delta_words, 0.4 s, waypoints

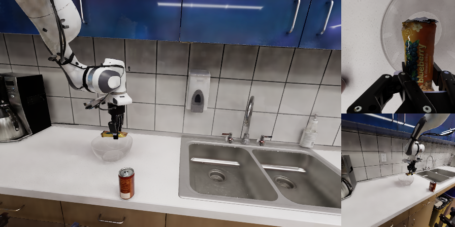R -234 357 723, -2 100 2, 5 -2 100, 38. Camera 500, 2 31 95, 100 -6 0

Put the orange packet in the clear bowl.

R left 24 down 11 away 27 tipnear 2 tipright 1 close 38
